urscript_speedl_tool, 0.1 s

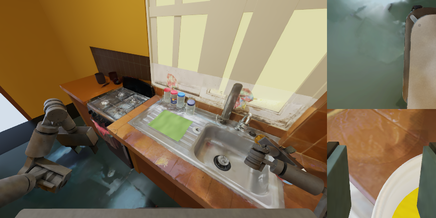R 644 546 313, 86 48 15, 17 1 -99, 28. L -399 517 332, 2 100 -2, 100 -2 -2, 82. Base. Camera 809, 0 60 80, 100 0 0

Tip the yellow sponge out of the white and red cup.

speedl(in_tool([-0.051, 0.002, 0.054, -0.01, 0.00, 0.03]), a=5) # right
rq_move(177) # right
speedl(in_tool([0.000, 0.000, 0.000, 0.00, 0.00, 0.00]), a=5) # left
rq_move(0) # left
set_base([0.000, 0.000, 0.00])
